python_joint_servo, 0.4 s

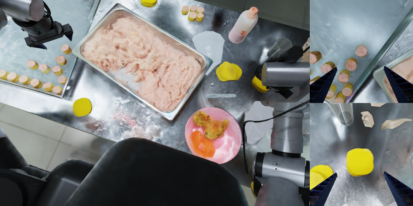R joints -53 -33 11 -69 -21 85 -50, 567 -340 74, 45 -23 -86, -46 -89 0, 103. L joints 86 140 65 -62 116 54 52, 451 523 109, 20 17 -97, 65 -76 0, 103. Camera 133 -2 807, 27 9 -96, 31 -95 0
right.servo_j([-0.919, -0.571, 0.192, -1.209, -0.359, 1.481, -0.865])
right.gripper.move(0.103)
left.servo_j([1.498, 2.441, 1.127, -1.080, 2.018, 0.937, 0.904])
left.gripper.move(0.103)

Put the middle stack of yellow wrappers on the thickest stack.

right.servo_j([-0.924, -0.560, 0.200, -1.163, -0.352, 1.441, -0.871])
